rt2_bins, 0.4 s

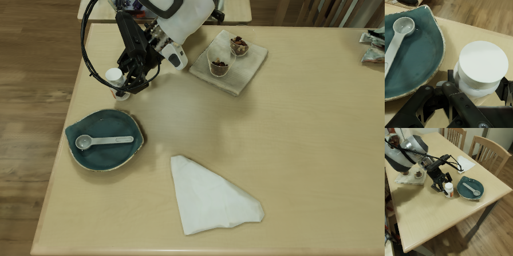R 527 -118 68, 29 -70 -65, -93 -36 -3, 51. Camera 946 76 641, -45 2 -89, 1 100 2

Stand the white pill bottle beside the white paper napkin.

0 128 128 128 128 129 128 222
